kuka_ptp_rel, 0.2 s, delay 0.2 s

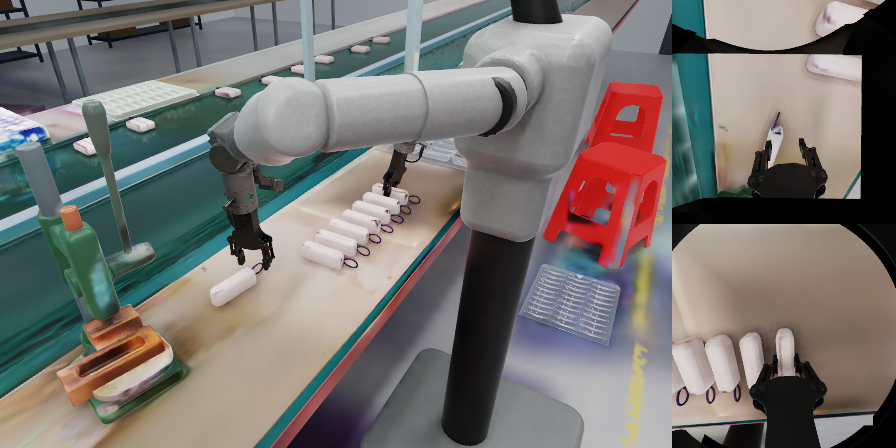R joints 59 53 -89 -116 136 19 -72, 345 -166 28, 21 0 -98, -1 -100 0, 28. L joints -99 60 123 -94 -32 39 -54, 407 325 62, 1 -7 -100, -97 -25 0, 51. Camera -182 887 640, 48 -71 -52, -83 -55 -2

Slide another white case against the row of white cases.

R: PTP_REL {A1 0.02, A2 -0.01, A3 -0.05, A4 -0.05, A5 0.00, A6 -0.09, A7 -0.01}
R: GRIP(22.1)
L: PTP_REL {A1 -0.56, A2 -0.06, A3 0.91, A4 0.72, A5 2.27, A6 -3.57, A7 -0.80}
L: GRIP(51.7)
